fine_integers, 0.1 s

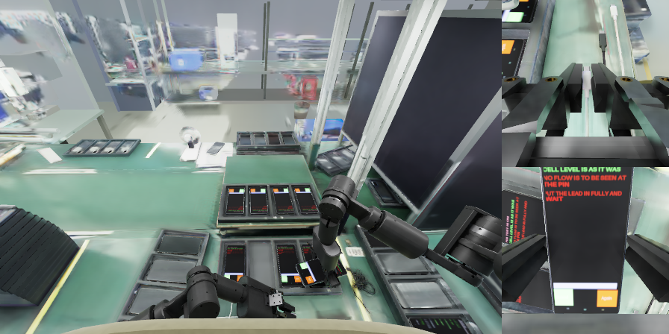R 449 -242 57, 6 -16 -99, -97 -25 -2, 74. L 332 -121 24, 1 -71 -71, -100 -2 1, 9. Base. Camera 113 0 753, 80 0 -61, 0 -100 0
44873,-24178,5744,24075,-18707,2230,7357,33211,-12143,2399,17819,-17382,7315,891,0,0,0

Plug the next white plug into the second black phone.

44882,-24174,5744,24077,-18715,2238,6206,33301,-12227,3572,17819,-17382,7315,120,-2,4,-4
